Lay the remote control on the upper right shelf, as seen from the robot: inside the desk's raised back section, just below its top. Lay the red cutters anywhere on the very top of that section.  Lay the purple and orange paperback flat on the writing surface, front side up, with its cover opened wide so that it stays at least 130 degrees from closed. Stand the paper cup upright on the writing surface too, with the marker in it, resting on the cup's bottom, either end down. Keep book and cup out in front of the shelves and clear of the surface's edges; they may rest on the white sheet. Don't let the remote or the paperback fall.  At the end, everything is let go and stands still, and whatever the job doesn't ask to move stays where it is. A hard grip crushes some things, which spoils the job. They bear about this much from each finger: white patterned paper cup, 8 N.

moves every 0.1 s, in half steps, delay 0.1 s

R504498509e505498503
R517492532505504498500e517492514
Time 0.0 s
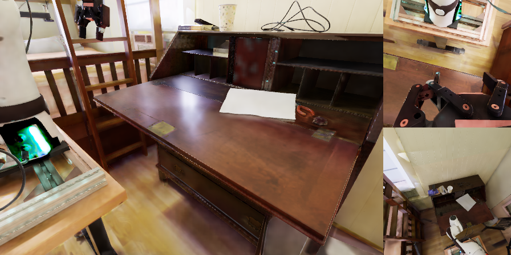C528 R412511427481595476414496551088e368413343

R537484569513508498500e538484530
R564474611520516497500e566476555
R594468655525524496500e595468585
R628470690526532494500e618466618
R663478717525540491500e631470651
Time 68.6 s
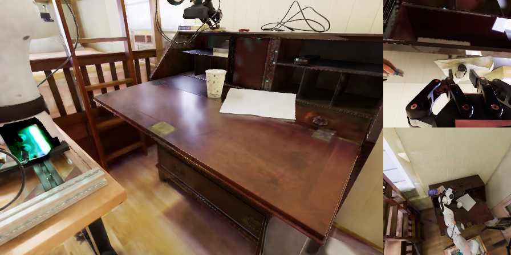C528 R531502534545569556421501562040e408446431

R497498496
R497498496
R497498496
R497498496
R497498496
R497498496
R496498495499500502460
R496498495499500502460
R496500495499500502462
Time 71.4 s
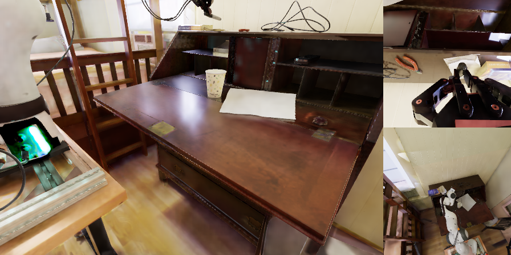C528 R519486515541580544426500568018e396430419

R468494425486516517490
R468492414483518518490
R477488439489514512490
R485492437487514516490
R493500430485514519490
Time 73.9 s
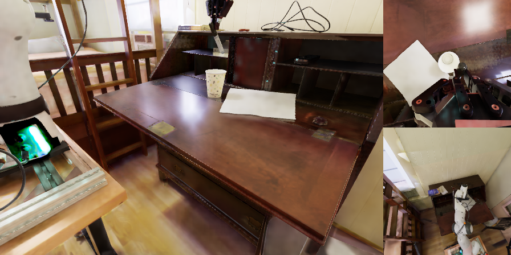C528 R521502456486599495446497584017e420436416

R534510496491498500490
R531508501492498498490
R528508507493498496490
R526506510495498497490
R525504509496498495490
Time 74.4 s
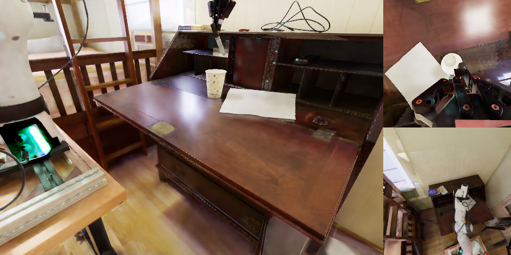C528 R523503454484598493447497584017e423438416

R525504509496498495490
R525504509
R518498512
R511494513
R504490514
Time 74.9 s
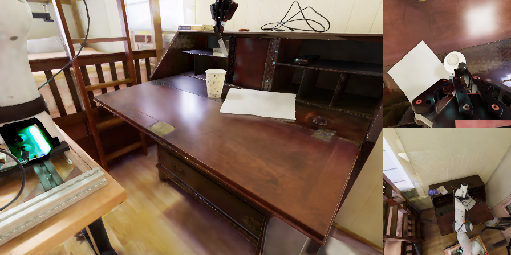C528 R525505454485598490446500584017e425440417

R500490509
R498492503
R498496499
hold
hold
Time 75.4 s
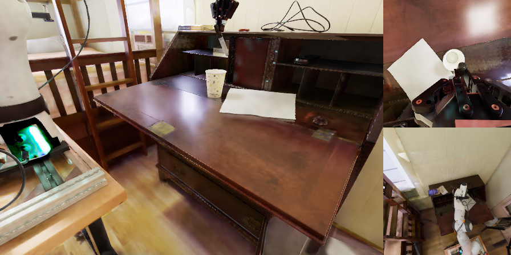C528 R526504456486598490445501584017e426441418

R497498498
R496498500
R496498500
R496498500
R496500500
R496500500
R496500500
R483514490492500514490
R469528483484500525490
R472550480480500532490
R488572480477500529490
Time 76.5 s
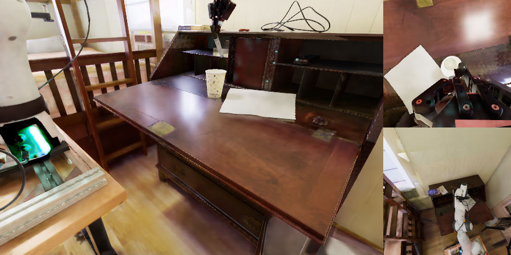C528 R521505454477597488445498584017e427443417

R508596486478500520490
R517610494482500513490
R518586501485500506490
R516578504489500503490
R515570506493500501490
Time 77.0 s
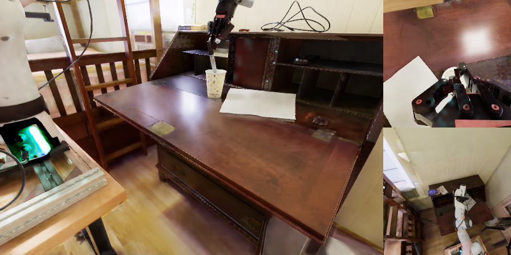C528 R519520451464591479446498584017e435452419

R517552507
R519554506
R521556507
R524558506499502493490
R522550505499502493490
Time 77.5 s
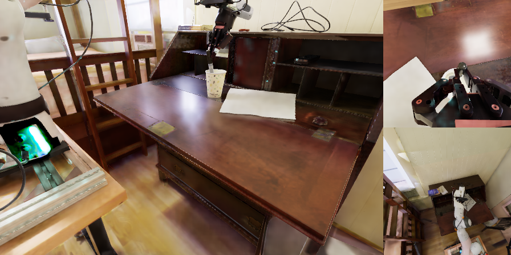C528 R518528451462590477445498584017e436456420

R520546504498502495490
R518542505
R517540507
R517540507501500494490
R518540505501500494490
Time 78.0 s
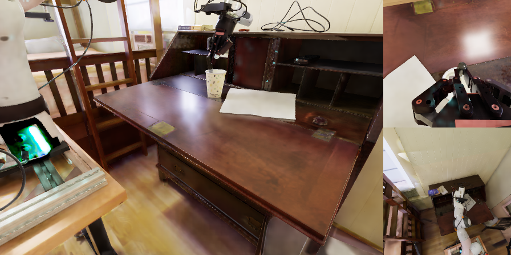C528 R518533451462590477445499584017e437458421

R518538505501500494490
R516538504
R515532506
R515528506
R515522506
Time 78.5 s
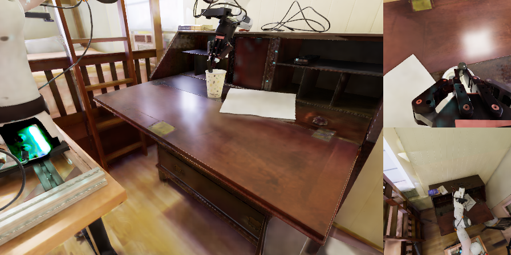C528 R519536451462590478446498584017e437459421

R515520506498500495490
R515520506498500495490
R515520506498500495490
R513518505
R510512503
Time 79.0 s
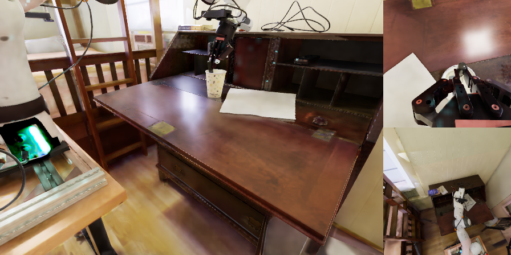C528 R520538451463590478446499584017e437459421

R505506503
R503500502
R503496502
R502496501
R502496501
